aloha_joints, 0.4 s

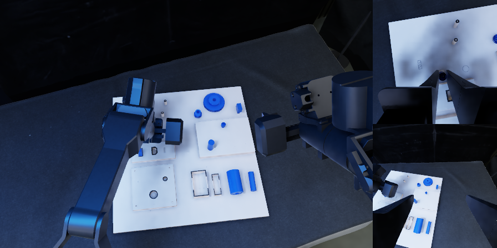R joints 0 71 73 -44 0 1, 355 -252 268, 75 0 -66, -1 -100 -2, 86. L joints -27 136 117 -46 -3 -5, 503 3 50, 39 -15 -91, -36 -93 -1, 10. Camera 150 11 771, 42 -14 -90, -30 -95 0
[-0.470, 2.370, 2.036, -0.805, -0.050, -0.090, 0.11, -0.006, 1.234, 1.274, -0.766, -0.005, 0.015, 1.00]

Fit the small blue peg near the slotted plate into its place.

[-0.470, 2.370, 2.028, -0.798, -0.050, -0.090, 0.04, -0.006, 1.234, 1.274, -0.766, -0.005, 0.015, 1.00]
